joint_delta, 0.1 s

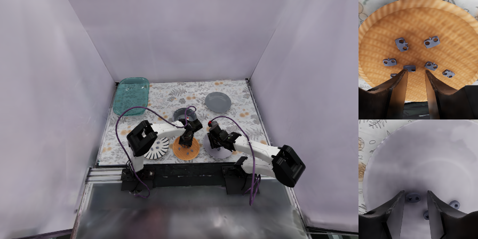R joints 42 64 27 -25 12 22, 179 -173 27, 48 15 -87, 29 -96 0, 32. L joints -59 108 72 -46 -6 -41, 171 11 26, 14 -5 -99, -29 -96 0, 26. Camera -179 38 941, 51 1 -86, -2 -100 -2

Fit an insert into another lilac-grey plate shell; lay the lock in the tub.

R509502498497500498501 L511508500500502502499
